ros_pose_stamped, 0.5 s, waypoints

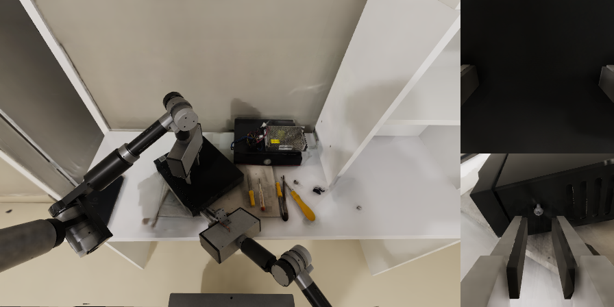R 437 80 30, 65 66 -38, 62 -75 -23, 14. L 573 134 61, 0 -2 -100, 97 -25 0, 71. Base. Camera 146 -1 684, 63 1 -78, 1 -100 0
right_pose: {position: {x: 0.4368, y: 0.0803, z: 0.0304}, orientation: {x: -0.801, y: -0.221, z: -0.482, w: 0.278}}
right_gripper: {position: 0.0141}
left_pose: {position: {x: 0.5726, y: 0.1336, z: 0.0605}, orientation: {x: 0.791, y: 0.612, z: -0.006, w: 0.007}}
left_gripper: {position: 0.0712}
base: {forward: 0.0000, left: 0.0000, turn_left: 0.000}

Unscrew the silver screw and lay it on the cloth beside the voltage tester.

right_pose: {position: {x: 0.4413, y: 0.0861, z: 0.0303}, orientation: {x: -0.801, y: -0.221, z: -0.482, w: 0.279}}
right_gripper: {position: 0.0125}
left_pose: {position: {x: 0.5729, y: 0.1338, z: 0.0605}, orientation: {x: 0.791, y: 0.612, z: -0.006, w: 0.007}}
left_gripper: {position: 0.0721}
base: {forward: -0.0002, left: 0.0001, turn_left: -0.001}
